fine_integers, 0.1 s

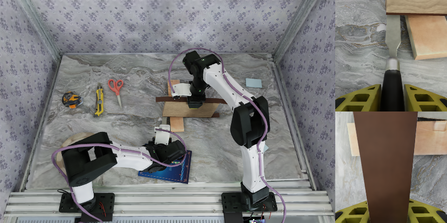R 377 -101 126, 0 13 -99, 100 4 0, 22. L 250 22 36, 77 -5 -64, -6 -100 0, 21. Camera -144 3 971, 49 0 -87, 0 -100 0
37699,-10060,12597,-21155,-21933,-1424,2198,25013,2223,3641,28178,-904,13239,2058

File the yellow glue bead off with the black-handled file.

37292,-9646,11797,-20905,-22159,-1223,0,25189,1057,3639,28262,-620,13525,0
